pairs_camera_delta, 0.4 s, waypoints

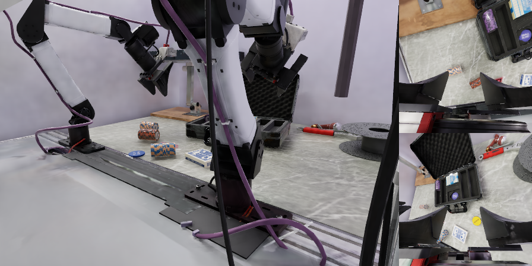R 185 -137 732, 32 23 92, 76 51 -40, 87. L -152 -160 999, 53 62 58, 61 19 -77, 87. Camera 264, -1 -97 -26

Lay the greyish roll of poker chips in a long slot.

R: position x=-129 y=+56 z=+8 rotation rx=-21.4 ry=-19.1 rz=-12.3 | L: position x=-50 y=+70 z=+49 rotation rx=-15.7 ry=-17.6 rz=+11.5
